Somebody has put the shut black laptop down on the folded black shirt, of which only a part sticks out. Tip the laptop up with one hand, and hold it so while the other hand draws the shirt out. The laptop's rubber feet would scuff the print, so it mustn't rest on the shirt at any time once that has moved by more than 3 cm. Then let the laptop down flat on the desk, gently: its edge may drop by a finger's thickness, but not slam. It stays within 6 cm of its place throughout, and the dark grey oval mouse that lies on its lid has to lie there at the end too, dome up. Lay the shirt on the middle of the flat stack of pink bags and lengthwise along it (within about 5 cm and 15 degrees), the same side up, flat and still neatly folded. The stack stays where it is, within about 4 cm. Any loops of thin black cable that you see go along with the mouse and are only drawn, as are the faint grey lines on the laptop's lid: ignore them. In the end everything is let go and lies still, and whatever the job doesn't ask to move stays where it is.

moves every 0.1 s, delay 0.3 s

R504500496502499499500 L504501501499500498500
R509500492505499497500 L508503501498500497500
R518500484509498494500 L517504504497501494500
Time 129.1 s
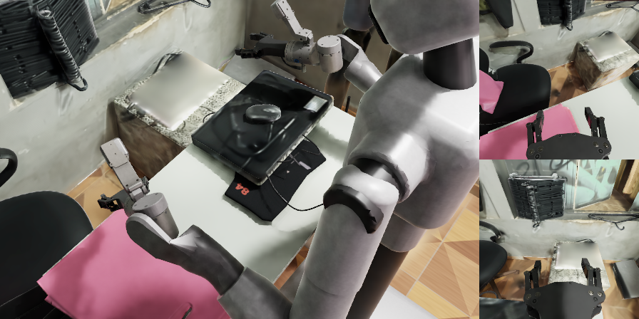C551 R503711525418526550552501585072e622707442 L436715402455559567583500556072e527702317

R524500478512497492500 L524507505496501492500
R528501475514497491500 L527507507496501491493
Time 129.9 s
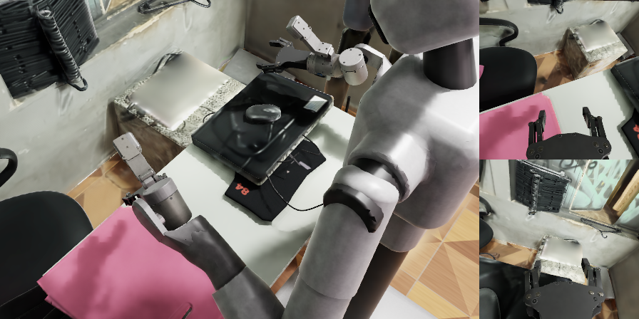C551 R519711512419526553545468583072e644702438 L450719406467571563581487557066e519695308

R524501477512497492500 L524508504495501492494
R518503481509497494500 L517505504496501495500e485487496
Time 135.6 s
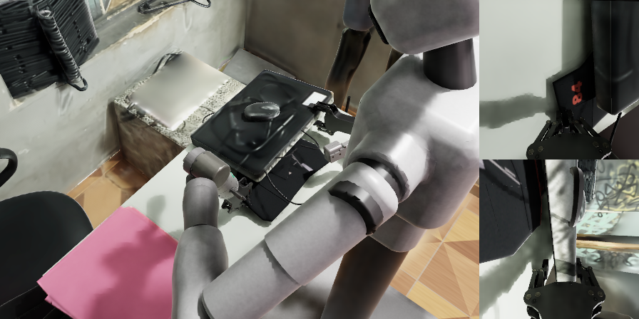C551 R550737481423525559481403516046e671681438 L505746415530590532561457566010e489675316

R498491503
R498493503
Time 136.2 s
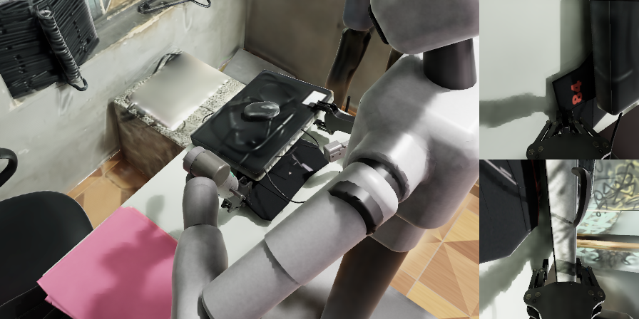C551 R550736482423524559482403515046e671681437 L504746415529590532561456566009e489675316

hold
hold
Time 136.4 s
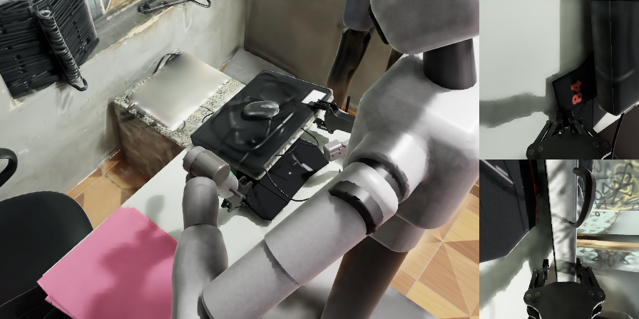C551 R549735482423523560482403514045e671681437 L504746415529590532561456566009e489675316

L496500494501500499491
L492500489
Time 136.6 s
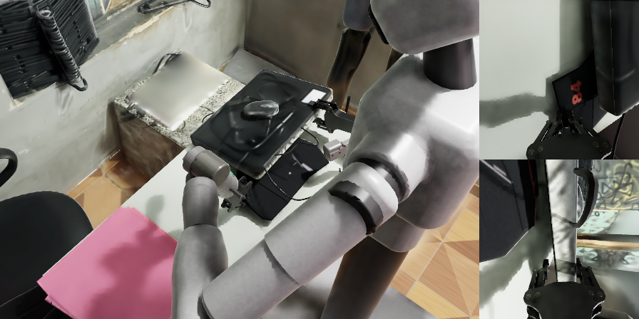C551 R549735482423523560482403514045e671681437 L504746415529590532561456566009e489675316

L484502479501500498491
L479502474502500497491
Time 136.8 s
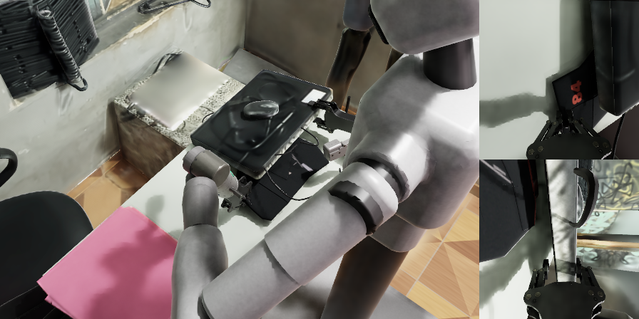C551 R549735482423523560482403514045e671681437 L504745415530589533561455565009e489674315

L481503478
L482501478501499499491
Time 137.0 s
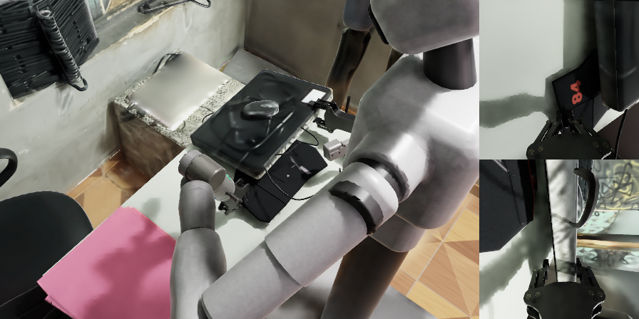C551 R549735482423523560482403514045e671681437 L502745411532588534561453564009e489672312

L482498475503500497491
L480500474
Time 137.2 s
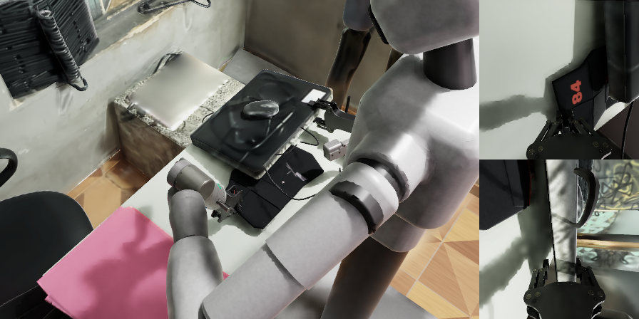C551 R549735482423523560482403514045e671681437 L497746406532588535560453564009e490669308

L481494476501499498491
L482487476e500473486
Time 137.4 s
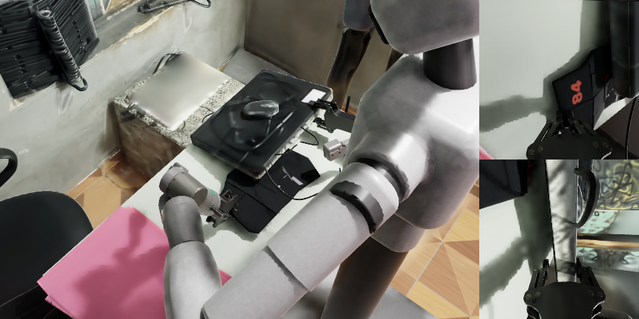C551 R549735482423523560482403514045e671681437 L494745402534586537560449562009e490666305

L479487474501499499491e499472487
L476481471501500498491
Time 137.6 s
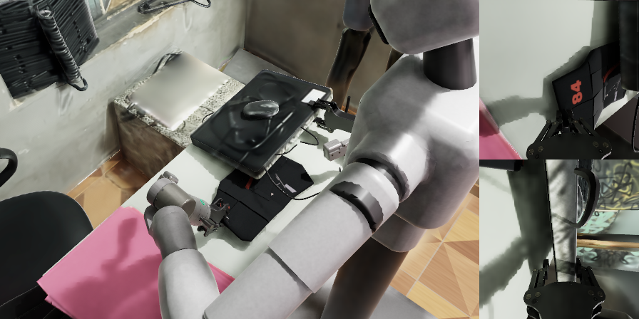C551 R549735482423523560482403514045e671681437 L491743398536585539559447562009e491662302

L473475465502500497491
L469472465
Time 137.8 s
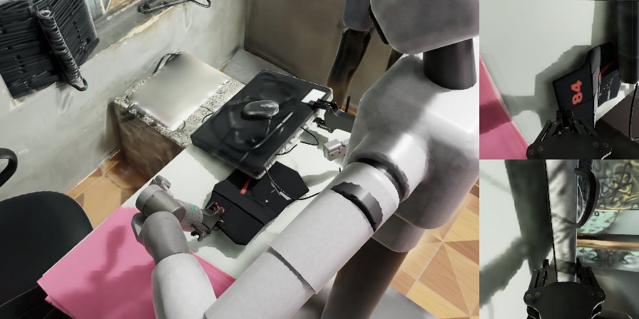C551 R549735482423523560482403514045e671681437 L487740393536584540558446561009e491657299

L472473465501499498491
L480480475
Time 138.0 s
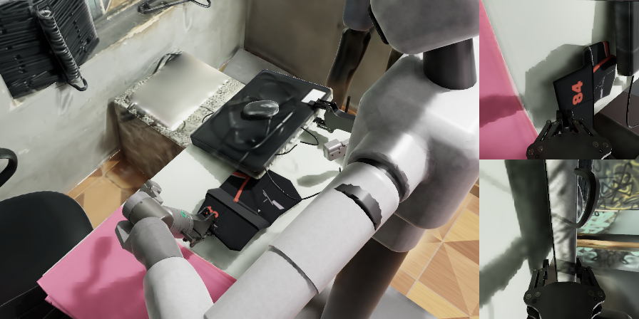C551 R549735482423523560482403514045e671681437 L483735387539583541557444560009e492652296

L484487482501499499491
L493493492
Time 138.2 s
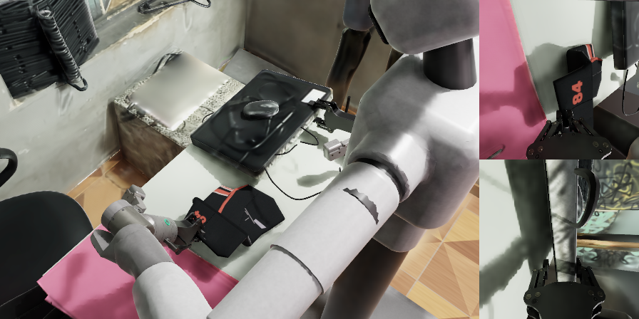C551 R549735482423523560482403514045e671681437 L479731382539582542557443559009e493647294

L496498496
hold
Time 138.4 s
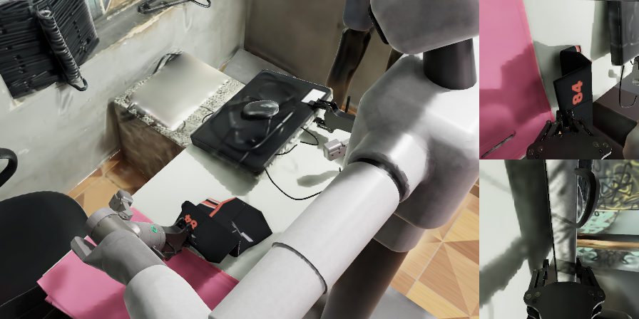C551 R549735482423523560482403514045e671681437 L474726376540581543556441558009e494642293

hold
hold
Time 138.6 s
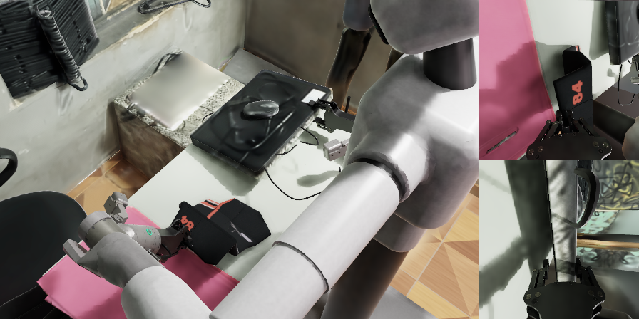C551 R549735482423523560482403514045e671681437 L474726376540581544556441559009e494641293

hold
hold
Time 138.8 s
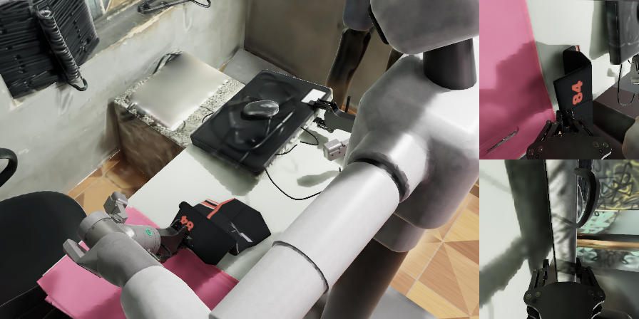C551 R549735482423523560482403514045e671681437 L473726376540581544556441559009e494641293

hold
hold
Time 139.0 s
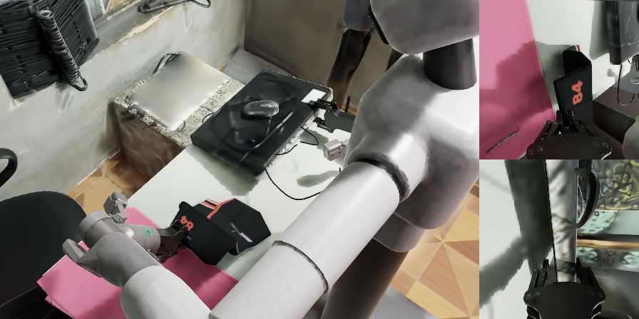C551 R549735482423523560482403514045e671681437 L473726375540581544556441559009e494641293

hold
hold
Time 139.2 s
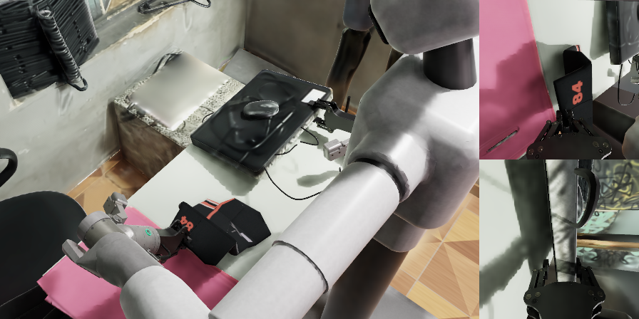C551 R549735482423523560482403514045e671681437 L473726375540581543556441559009e494641293

hold
hold
